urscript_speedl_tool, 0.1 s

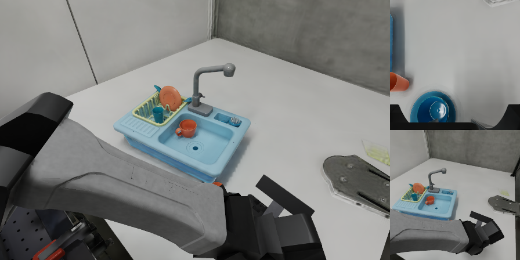R 113 491 175, 37 77 52, 73 10 -67, 49. Camera 568, 0 68 73, 100 0 0

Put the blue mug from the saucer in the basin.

speedl(in_tool([-0.010, -0.012, -0.004, 0.03, -0.05, 0.06]), a=5)
rq_move(82)
